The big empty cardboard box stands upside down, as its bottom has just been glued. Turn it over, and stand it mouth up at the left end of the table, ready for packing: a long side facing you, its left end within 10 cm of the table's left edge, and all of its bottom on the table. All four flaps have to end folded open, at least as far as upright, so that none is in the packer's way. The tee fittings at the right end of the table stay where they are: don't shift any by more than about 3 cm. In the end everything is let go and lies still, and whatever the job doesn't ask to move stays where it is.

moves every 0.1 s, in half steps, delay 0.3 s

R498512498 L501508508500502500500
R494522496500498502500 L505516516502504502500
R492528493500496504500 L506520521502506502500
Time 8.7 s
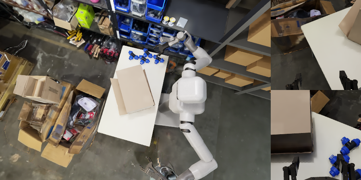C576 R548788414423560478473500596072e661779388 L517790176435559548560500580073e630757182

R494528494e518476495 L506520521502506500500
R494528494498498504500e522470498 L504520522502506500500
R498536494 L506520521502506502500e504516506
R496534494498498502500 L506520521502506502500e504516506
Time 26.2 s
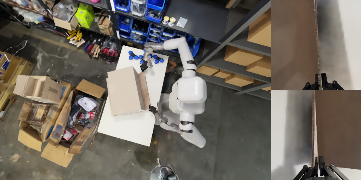C576 R523854388479572434410459484003e604766423 L540854294460562567590540516003e636795212

R491480489500502504498 L479480486
R491482487500504504498 L479480486500504504498
R495484490 L483484489
R495484490 L483482489
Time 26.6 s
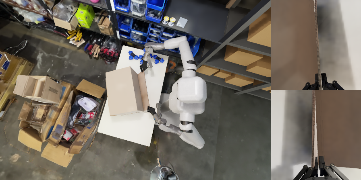C576 R521850385476571434411457486003e605764424 L536850292460562568589542514003e633796210

R493482489500502502498 L481482489500502502498
R491480487500504504498 L479480486500504504498
R491480487 L479480486
R493480487 L481480487500504502498
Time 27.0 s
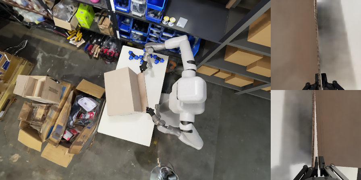C576 R520846383474571434411456488003e606762424 L533846289461561568589544512003e631797208

R491480487500502502498 L479480486500504504498
R491480487500504504498 L479480486
R493482489 L483482489
R495484490 L483484489498502502498
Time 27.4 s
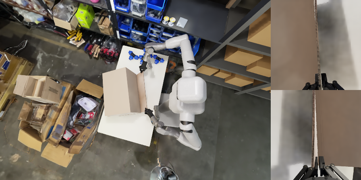C576 R518843381472570435411455490003e607760425 L529843287461561569589545510003e628798206

R493482487500502502498 L481482487
R491480485 L479480484500504504498
R491480485500502502498 L479480484
R491480487500502502498 L479482486
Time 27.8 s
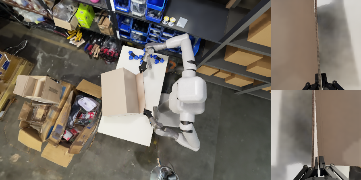C576 R516839379469570435412453492003e608758425 L526839285461560570588547508003e625798205

R491480487500502504498 L479482486500502502498
R491480485500502504498 L477482484500504502498
R493484487 L481486487
R493484487502502502498 L483486487500502502498e486506499
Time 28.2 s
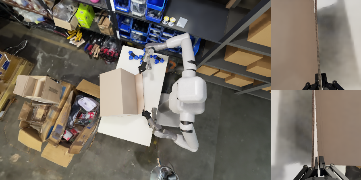C576 R515835376467569436413452494003e609756426 L522835282462560571587548507003e622799203

R491482487 L481484487500502502498
R489480485500502502498e504504498 L479482486500502504498
R489480485 L479482484
R491486483500502502498 L479486482498502502498
